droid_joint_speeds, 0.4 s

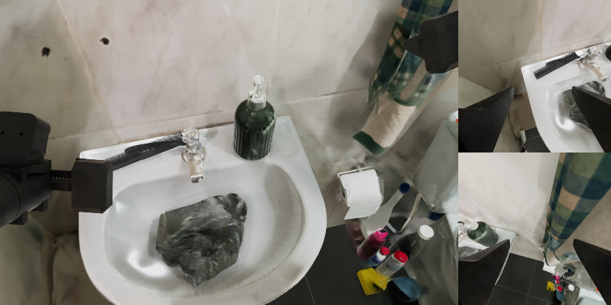R joints -1 71 72 -45 0 0, 351 -314 264, 73 -1 -68, -1 -100 -1, 86. L joints -5 99 77 -27 16 22, 459 224 159, 60 -32 -73, -52 -85 -5, 77. Camera 131 131 579, 48 -26 -84, -47 -88 0

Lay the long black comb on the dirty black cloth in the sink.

[0.00, 0.00, 0.00, 0.00, 0.00, 0.00, 0.00, -0.03, 0.23, 0.16, -0.01, 0.07, 0.14, 0.11]
